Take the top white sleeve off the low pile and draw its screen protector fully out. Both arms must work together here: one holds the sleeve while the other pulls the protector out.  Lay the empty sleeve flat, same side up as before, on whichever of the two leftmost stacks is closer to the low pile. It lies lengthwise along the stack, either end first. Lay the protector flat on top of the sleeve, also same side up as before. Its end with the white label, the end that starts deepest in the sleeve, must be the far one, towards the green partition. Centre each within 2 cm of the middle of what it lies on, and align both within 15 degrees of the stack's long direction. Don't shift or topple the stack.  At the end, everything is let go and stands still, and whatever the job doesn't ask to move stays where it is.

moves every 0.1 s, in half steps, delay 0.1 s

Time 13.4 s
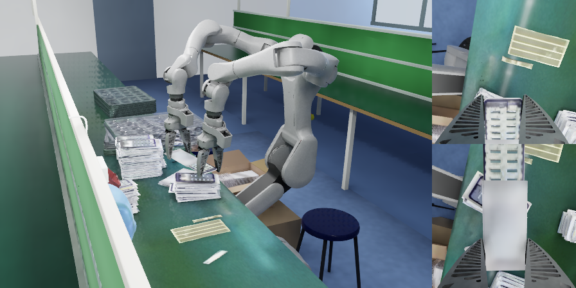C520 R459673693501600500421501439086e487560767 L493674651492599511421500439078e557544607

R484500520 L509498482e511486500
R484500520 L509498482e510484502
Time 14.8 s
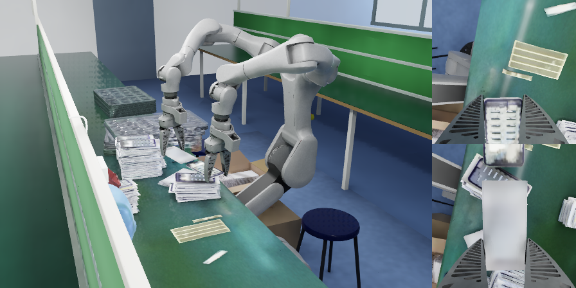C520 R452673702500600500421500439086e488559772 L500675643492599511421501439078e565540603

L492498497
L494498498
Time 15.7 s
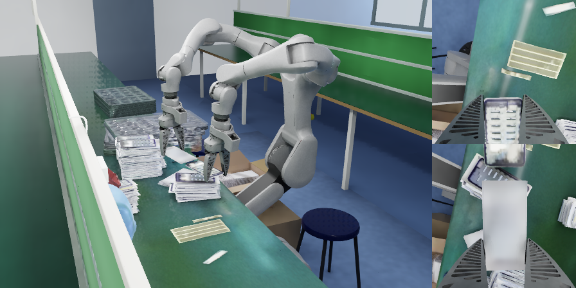C520 R452673701500600500422500437086e488559772 L498674643491599512422500438078e565541603

R505516493504468501490 L505504498499468496490
R513524488504456501490 L508506495500460494490
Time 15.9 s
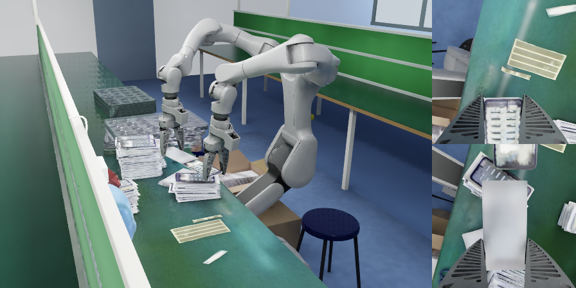C520 R452674701499600501429500430086e488559771 L498673643490599511429501430078e564541603

R524528475506448500490 L507506492502454494490
R533528463506446500490 L505506491502450494490
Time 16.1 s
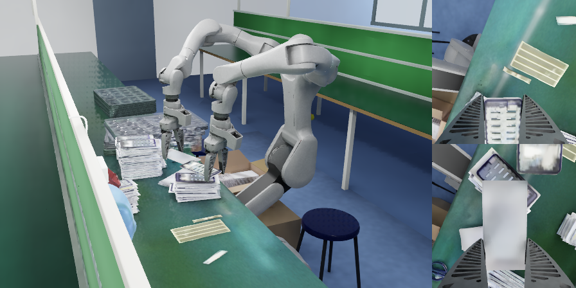C520 R454676698498600502443501418086e488560769 L498673643490599511441503419078e564542603

R542528449506444500490 L505506491502448494490
R549524441506444500490 L498502493501450496490
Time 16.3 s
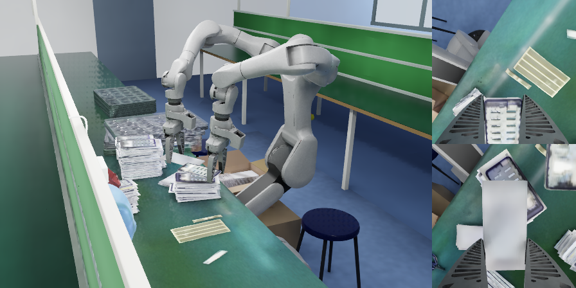C520 R457679694497600504460503409086e487561765 L499674643491599510458505409077e564542603

R552522432506442500490 L496498494501450498490
R550522431506442500490 L495498496501450498490
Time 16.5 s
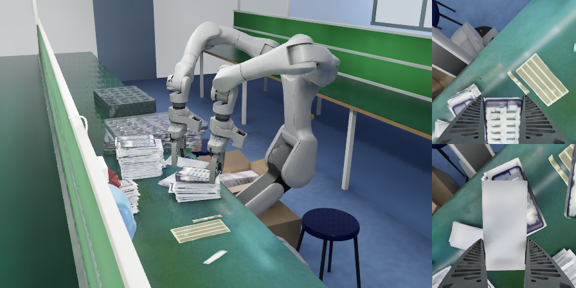C520 R461680689496600505474504404086e487562760 L499674642490599509471506405077e564541604

R545522440506450500490 L495498496501452498490
R542522449504458499490 L498498499501456498490
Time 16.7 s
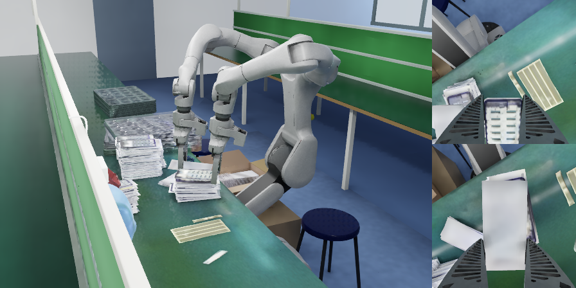C520 R465682683494600506493506400086e488564754 L499674642490599508488507401077e564540604

R526532469503474499490 L500498500501468498490
R514542484500488500490e503518474 L500500500501478498490
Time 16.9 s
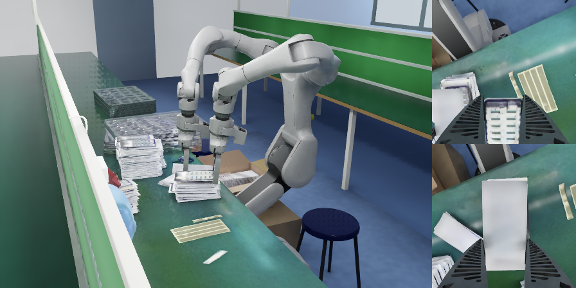C520 R468684679493600507505507400086e488565750 L498674642489599507503507400077e565540604

R505532493e504508482 L503502499501490498490e505508493
R502518501 L504502501e505508493
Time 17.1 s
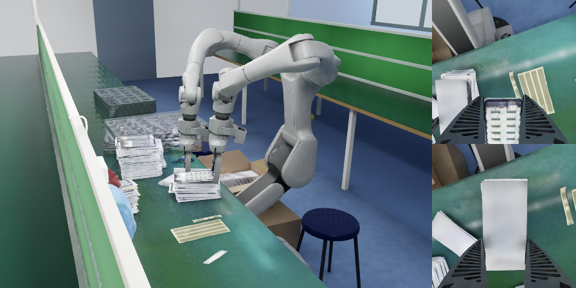C520 R469687677493600506508507401086e489567748 L497674641489599506509507401077e565540604

R501506498501500498516 L509504503
R502504501501500498516 L512504502
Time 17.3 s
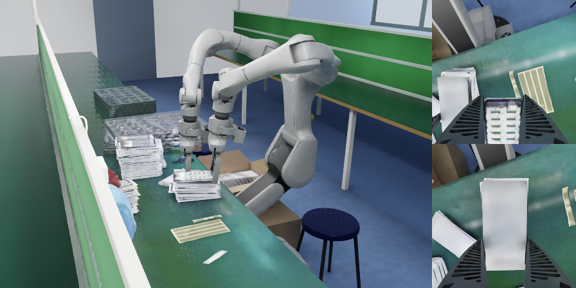C520 R469688677493600506509507401086e489567747 L497674641488599506510507401077e565540603

R504504501502500501515 L510504502
R504504501 L510504502
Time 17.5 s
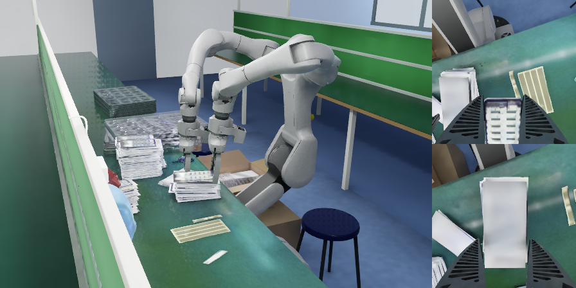C520 R469689677493600507509507401099e489567747 L497674641489599506510507401077e565540603

R501504503 L508504503
L506502502
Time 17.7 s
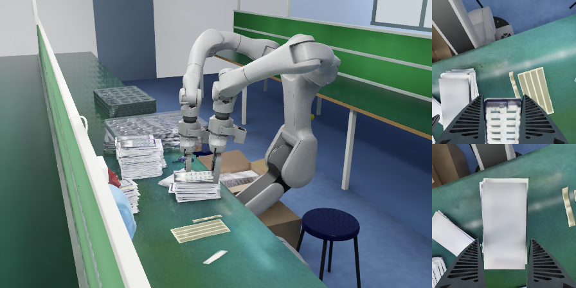C520 R469689677493600507509508401099e489567747 L498674642489599506509507401077e565540603

hold
hold
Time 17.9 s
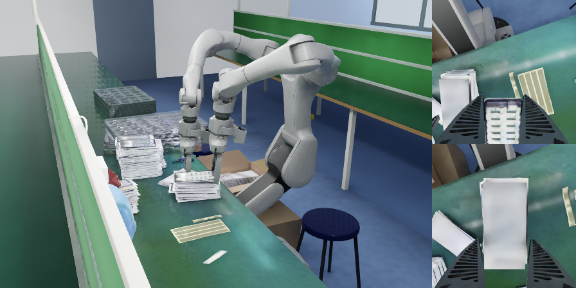C520 R469689677493599507509508401099e489567747 L498674642489599506509507401077e565540603

hold
hold
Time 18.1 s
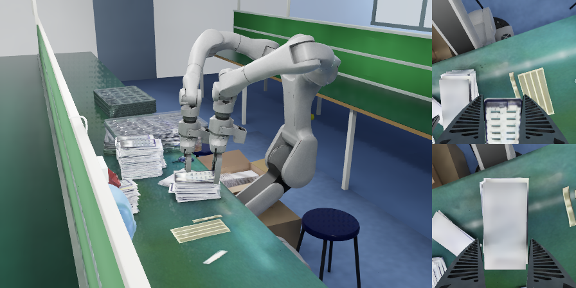C520 R469689677493599507509508401099e489567747 L498674642489599506509507401077e565540603

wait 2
R499474502 L499506527
R499450504 L495512554
R485434531 L488516585
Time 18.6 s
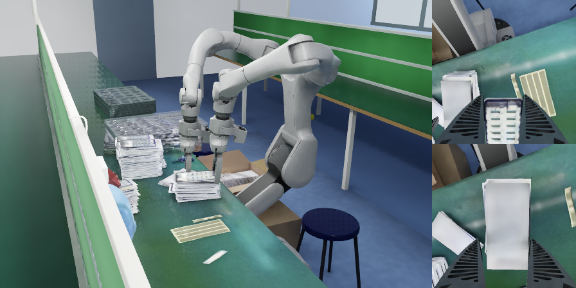C520 R469686679493599508508509401099e489565749 L498675647490599507510508401077e562540605

R474434561 L489522600
R463450591 L491524607e440520536
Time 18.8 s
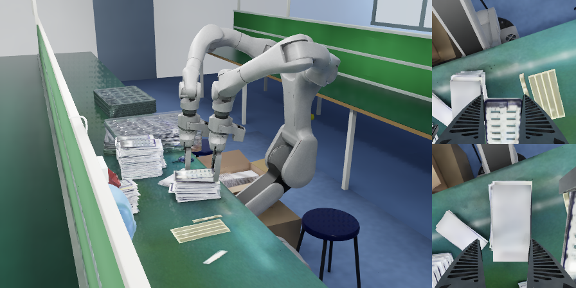C520 R467680685493599508509509401099e489560754 L497677657490599507510508401077e557541608

R458464600 L493526608e440528538
R460472600 L496536599
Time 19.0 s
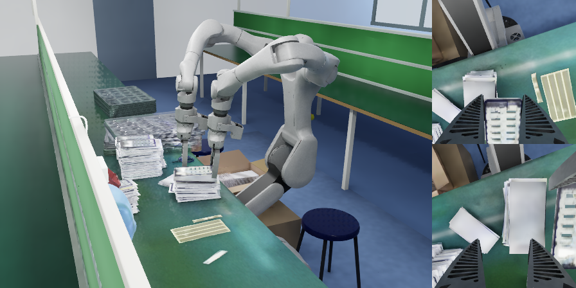C520 R464678693493599508509509401099e489557760 L496678665489599506510507401077e553542611

R461472596 L495540590
R469476574 L494540557
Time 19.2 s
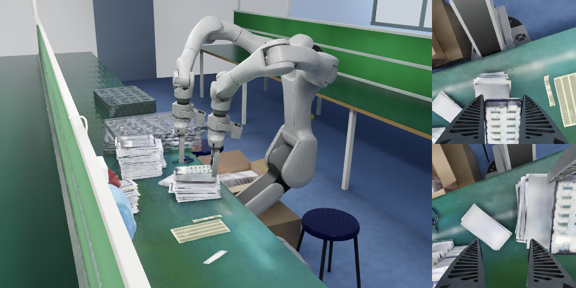C520 R460676703493599508509509401099e489555769 L496681674490599507509508401077e547545615

R477478553 L494542528
R487486525 L492528510
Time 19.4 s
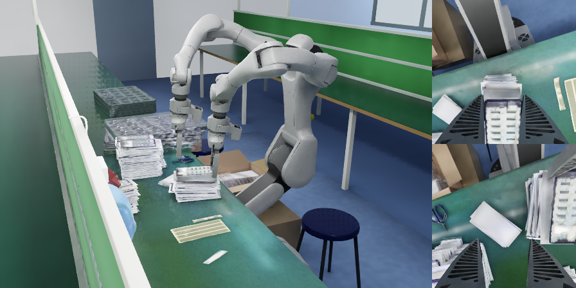C520 R457674711493599508508509401099e490553775 L496685679490599506509507401077e543547619

R495492507 L490516503
R499496497 L489506500501500503514e498512495
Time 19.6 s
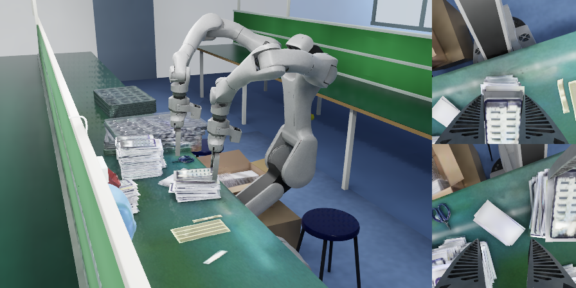C520 R457673713493599508508508401099e490553777 L496688680490599506509507401077e542549619

R499496497 L491502501499500502514e500510494
R499496497 L494500500499500502513
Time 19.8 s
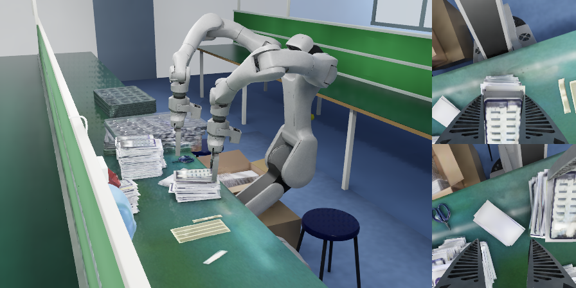C520 R457673713493599508508508401099e490553777 L496688680490599507509507401082e542550619

R499496497 L494500500
R498496499 L494500500
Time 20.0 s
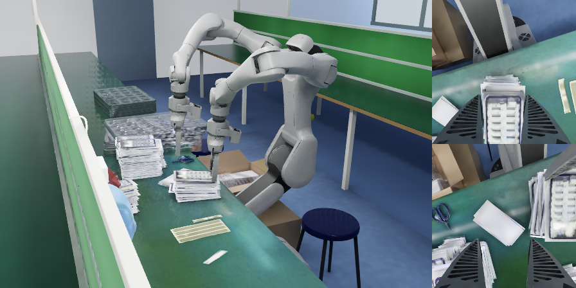C520 R457673713493599507508508401099e491553777 L496688680490599506509507401089e542550619

L494500500
L496500501
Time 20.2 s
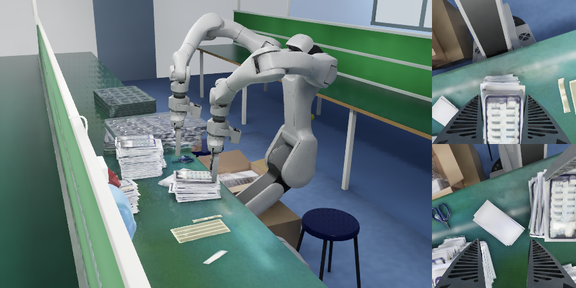C520 R457673713493599507509508401099e491553777 L496688680490599506509507401089e542550619

hold
hold
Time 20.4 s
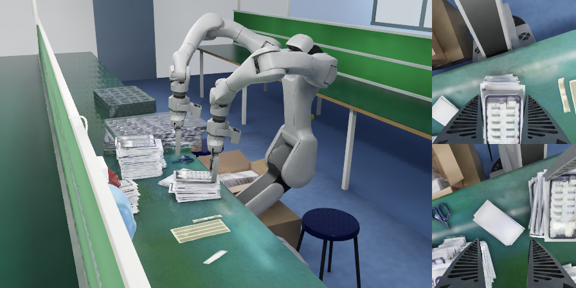C520 R456673713493599507509508401099e491552777 L495688680489599506509507401089e542550619

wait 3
L501476498
L501452498
L497426497
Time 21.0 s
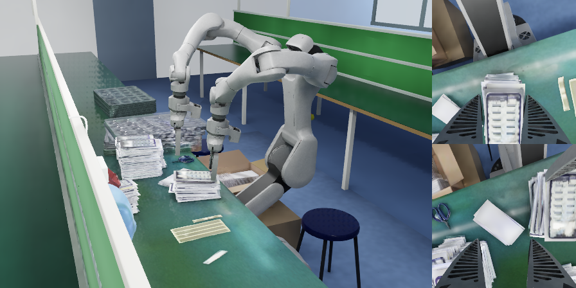C520 R456673713493599507509508401099e491552777 L495686680489599507509508401089e543549618

L489410496
L486420497
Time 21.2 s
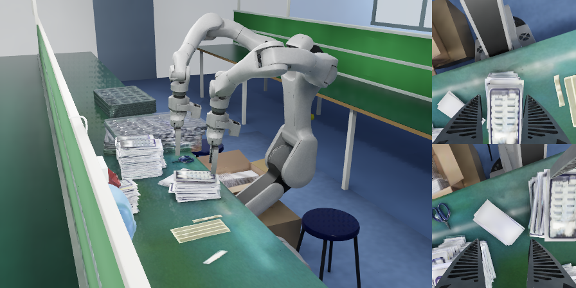C520 R456673713493599507509508401099e491552777 L495676680490599507509508401089e546544618

L485438495e518476496
L493468495e508492495
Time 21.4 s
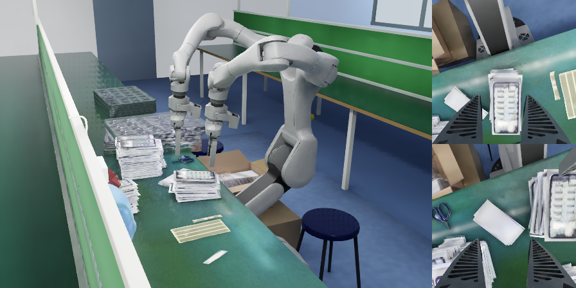C520 R456673713493599507509508401099e491552777 L493669680489599507509508401089e547541618

L499490496
L504498499
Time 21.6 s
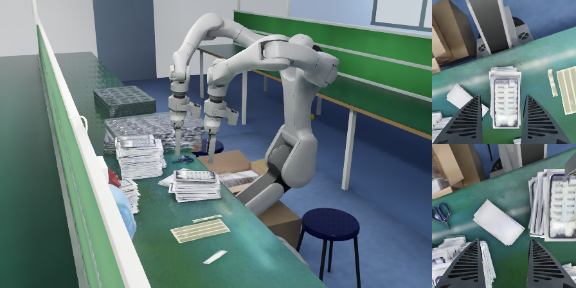C520 R456673713493599507509508401099e491552777 L492668680489599506509507401089e548541617

L504498499
hold
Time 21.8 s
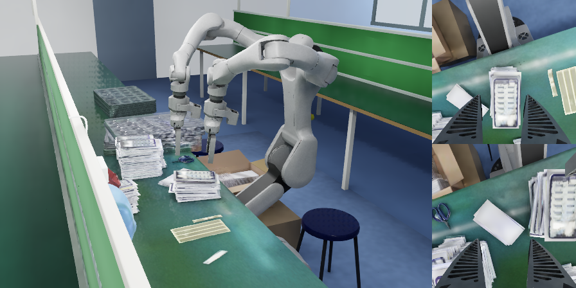C520 R456673713493599507509508401099e491552777 L492668680489599506509507401089e548541617

hold
hold
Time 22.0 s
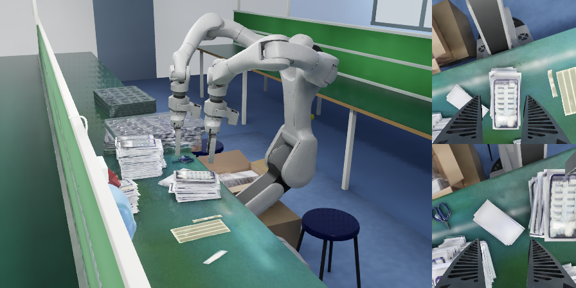C520 R456673713493599507509508401099e491552777 L493668680489599506509507401089e548541617

hold
hold
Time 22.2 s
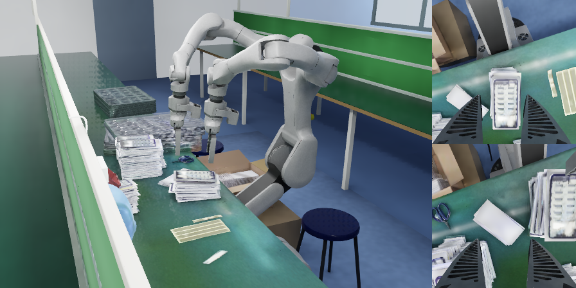C520 R456673713493599507509508401099e491552777 L493668680489599506509507401089e548541617

hold
hold
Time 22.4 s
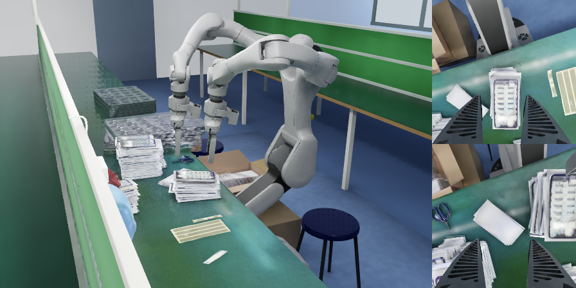C520 R456673713493599507509508401099e491552777 L493668680489599506509507401089e548541617

hold
hold
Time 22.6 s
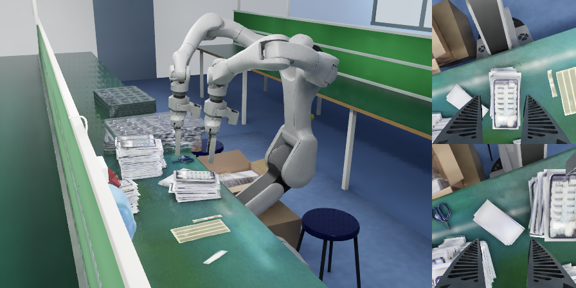C520 R456673713493599507509508401099e491552777 L493668680489599506509507401089e548541617

hold
hold
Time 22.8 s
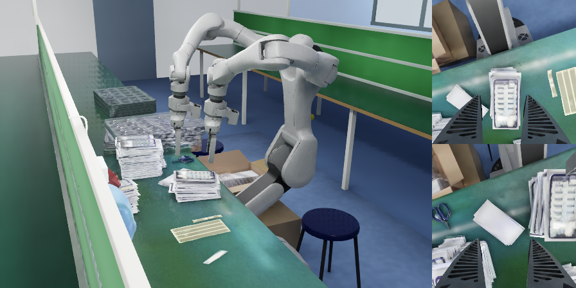C520 R456673713493599507509508401099e491552777 L493668680489599506509507401089e548541617

hold
hold
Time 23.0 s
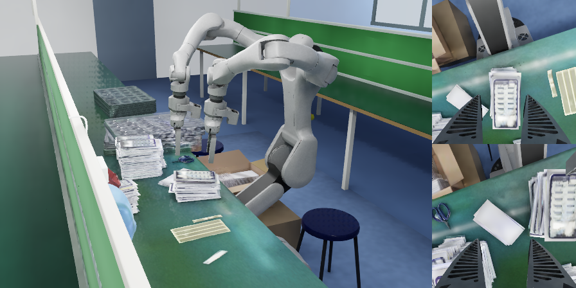C520 R456673713493599507509508401099e491552777 L493668680489599506509507401089e548541617

hold
hold
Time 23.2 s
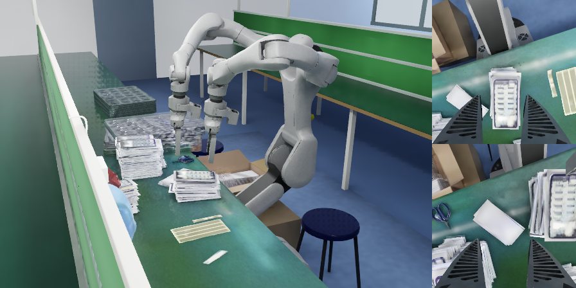C520 R456673713493599507509508401099e491552777 L493668680489599506509507401089e548541617

done
